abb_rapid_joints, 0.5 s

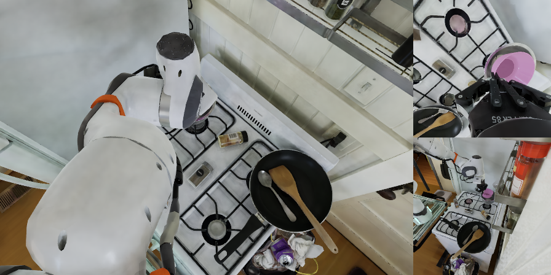R joints 24 11 11 -121 -2 139 77, 493 345 170, 10 8 -99, 66 74 13, 3. Camera 258 48 879, 28 25 -93, 70 -72 1
MoveAbsJ [23.9,10.6,11.1,-121.3,-2.0,138.7,77.5], vmax, fine, tool0;
g_MoveTo 3.1;

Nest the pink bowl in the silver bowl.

MoveAbsJ [24.3,19.0,10.4,-117.5,-3.4,142.4,80.1], vmax, fine, tool0;
g_MoveTo 0.1;
